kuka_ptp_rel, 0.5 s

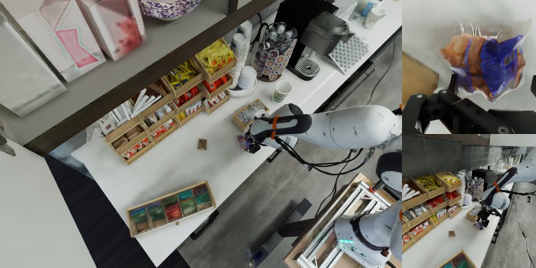R joints 11 26 -6 -127 61 162 -94, 580 51 27, 26 26 -93, -68 74 2, 88. Camera 390 517 1037, 33 -29 -90, -65 -76 0

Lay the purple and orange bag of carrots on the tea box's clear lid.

PTP_REL {A1 -0.68, A2 0.29, A3 0.57, A4 0.08, A5 -0.20, A6 0.03, A7 -0.31}
GRIP(87.7)
